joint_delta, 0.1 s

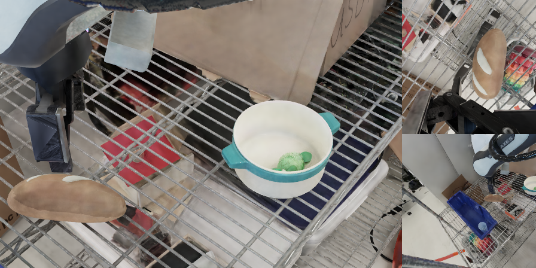R joints 8 54 -1 -72 1 126 -35, 749 98 128, 1 1 -100, -67 75 0, 88. Camera 341 336 606, 46 -51 -72, -74 -67 0

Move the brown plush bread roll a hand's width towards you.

R503529498544495479498501
